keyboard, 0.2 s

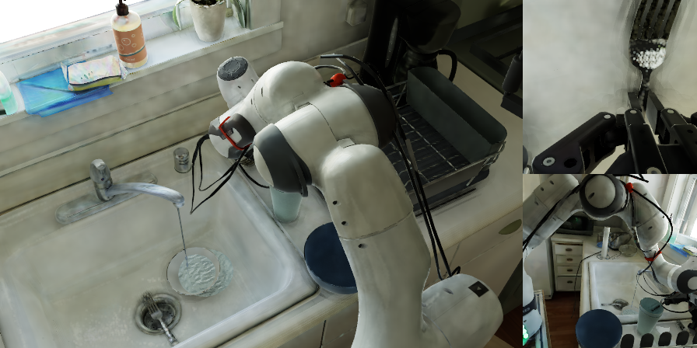R 5 1056 1051, 20 94 27, -80 0 61, 13. Camera 1071, 0 74 67, 100 0 0

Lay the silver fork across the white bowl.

> a1 r2 x13
